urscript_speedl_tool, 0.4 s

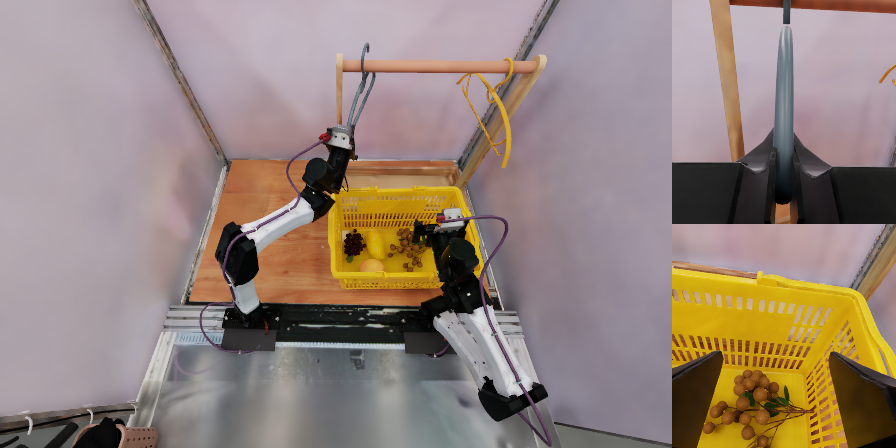R 281 679 413, 0 6 100, 99 -16 1, 89. L 35 504 618, 29 -45 85, 95 1 -32, 8. Camera 956, -1 86 51, 100 2 0

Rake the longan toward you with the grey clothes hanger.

speedl(in_tool([0.000, 0.000, 0.000, 0.00, 0.00, 0.00]), a=5) # right
rq_move(0) # right
speedl(in_tool([-0.025, -0.001, -0.012, 0.01, 0.00, -0.01]), a=5) # left
rq_move(255) # left
